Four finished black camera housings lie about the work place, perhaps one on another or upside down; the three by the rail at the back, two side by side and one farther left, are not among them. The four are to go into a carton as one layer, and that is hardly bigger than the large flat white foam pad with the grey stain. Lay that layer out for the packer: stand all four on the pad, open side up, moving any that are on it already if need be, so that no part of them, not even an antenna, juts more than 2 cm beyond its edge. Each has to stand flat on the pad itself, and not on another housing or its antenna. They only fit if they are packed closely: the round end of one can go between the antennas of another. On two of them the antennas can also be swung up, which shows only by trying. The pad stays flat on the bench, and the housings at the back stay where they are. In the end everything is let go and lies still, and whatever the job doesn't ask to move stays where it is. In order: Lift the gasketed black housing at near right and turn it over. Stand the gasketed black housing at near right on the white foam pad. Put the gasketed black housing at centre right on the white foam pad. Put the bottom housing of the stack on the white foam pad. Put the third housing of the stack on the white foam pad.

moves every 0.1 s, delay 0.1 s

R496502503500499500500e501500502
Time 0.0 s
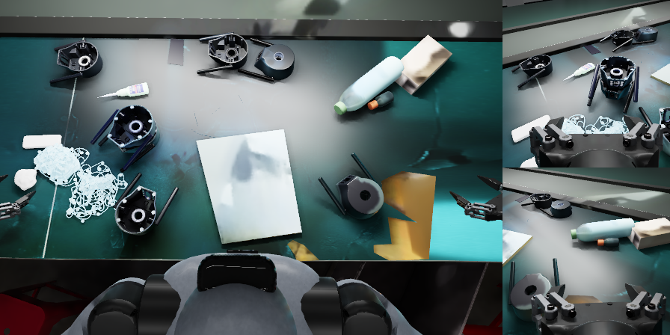C573 R638729314462559572588499547090e616701189 L353729316539557572587503451090e375702189

R485507510498495498500e505500508
R469514519496490496500e511500517
R452519526495485494500e515499525
R440524528494481492500e518497532
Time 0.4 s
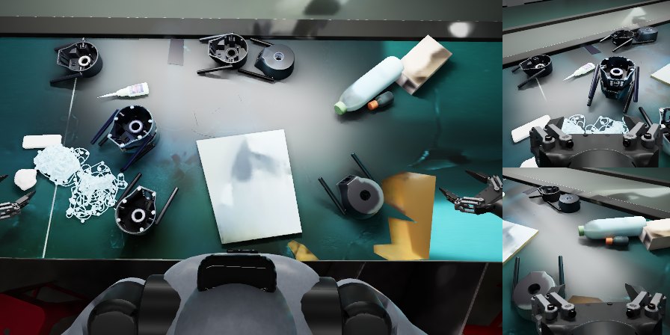C573 R630733319458563566583498555090e619700194 L353729316539557572587503451090e375702189

R432526527493477489500e520494539
R427528522493474486500e521489544
R427528514493472483500e520484547
R432528504494471480500e518478548
